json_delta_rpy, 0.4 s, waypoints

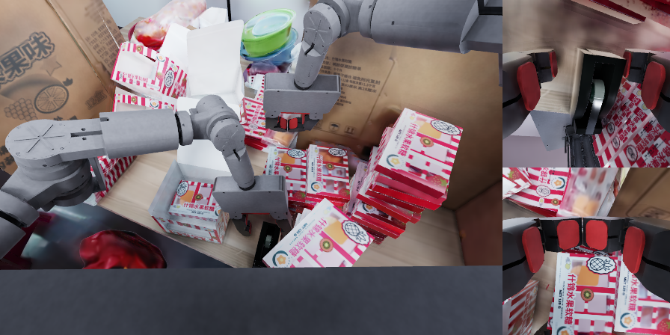R 720 -122 206, 40 -3 -92, -8 -100 -1, 1. L 424 -39 38, -3 -19 -98, -15 -97 19, 106. Base. Head 0 54. Camera 137 0 801, 58 1 -82, -1 -100 -1

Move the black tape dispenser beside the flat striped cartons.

{"right": {"position": {"x": 0.0, "y": -0.2, "z": -0.1}, "grip": 0.00}, "left": {"position": {"x": -10.0, "y": 12.1, "z": 1.5}, "rotation": {"roll": 2.4, "pitch": 0.2, "yaw": 12.1}}, "base": {"forward": 0.0, "left": 0.0, "turn_left": -0.1}, "head": {"pan": 0.0, "tilt": -0.1}}
